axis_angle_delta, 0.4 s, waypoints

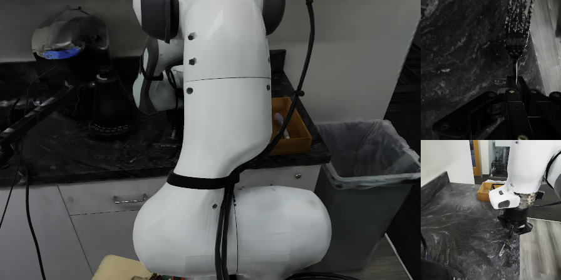R 531 271 254, 2 1 -100, -100 -1 -2, 7. Camera -283 -45 976, 75 20 -63, 26 -97 0

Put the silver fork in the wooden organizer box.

position: 4.5 -6.5 6.7; rotation: -0.01 0.06 -1.00 21.0; gripper: 0.0
